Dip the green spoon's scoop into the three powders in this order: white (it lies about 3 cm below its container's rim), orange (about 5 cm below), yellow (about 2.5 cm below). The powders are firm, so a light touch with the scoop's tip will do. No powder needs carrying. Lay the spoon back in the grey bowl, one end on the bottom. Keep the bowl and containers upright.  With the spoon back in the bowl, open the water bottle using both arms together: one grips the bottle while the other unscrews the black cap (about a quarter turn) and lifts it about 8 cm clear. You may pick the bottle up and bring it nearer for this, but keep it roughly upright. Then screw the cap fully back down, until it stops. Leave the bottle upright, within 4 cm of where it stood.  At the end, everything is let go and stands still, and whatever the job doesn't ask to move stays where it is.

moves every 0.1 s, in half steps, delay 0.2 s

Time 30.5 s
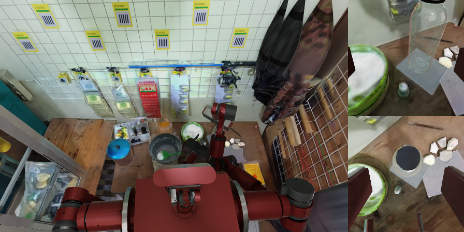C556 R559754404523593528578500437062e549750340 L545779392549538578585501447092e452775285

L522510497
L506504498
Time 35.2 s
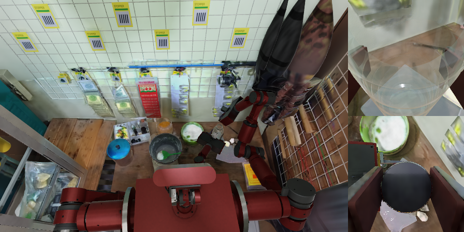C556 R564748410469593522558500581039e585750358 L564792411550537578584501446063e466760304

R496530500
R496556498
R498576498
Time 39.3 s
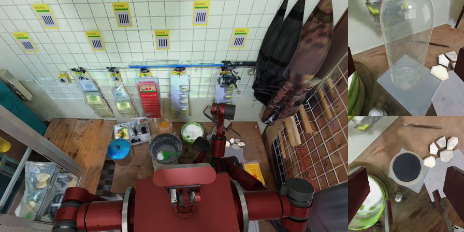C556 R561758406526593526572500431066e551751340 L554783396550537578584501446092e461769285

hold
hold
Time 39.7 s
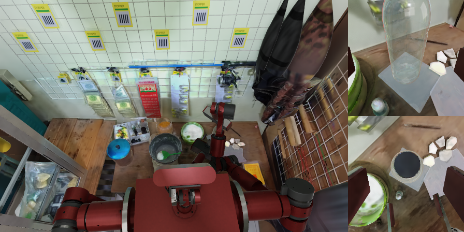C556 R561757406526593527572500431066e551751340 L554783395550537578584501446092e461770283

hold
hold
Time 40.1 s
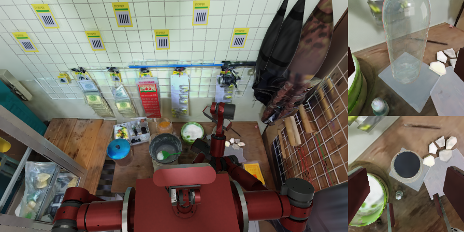C556 R561757406526593527572500431066e551751340 L554783395550537578584501446092e461770283

hold
hold
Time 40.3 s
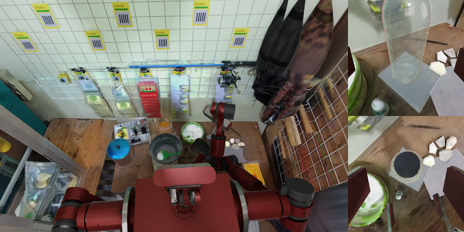C556 R561757406526593527572500431066e551751340 L554783395550537578584501446092e461770283

hold
hold
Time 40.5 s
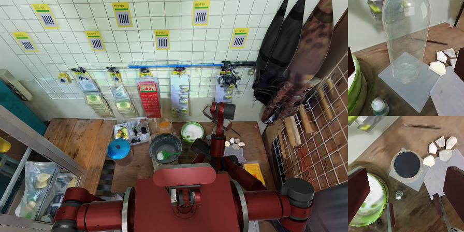C556 R561757406526593527572500431066e551751340 L554783395550537578584501446092e461770283

hold
hold
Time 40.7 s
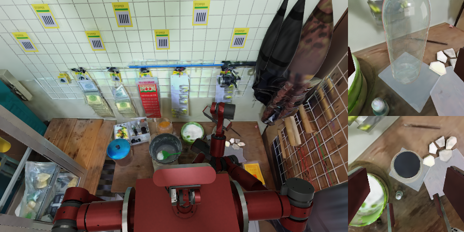C556 R561757406526593527572500431066e551751340 L554783395550537578584501446092e461770283

done
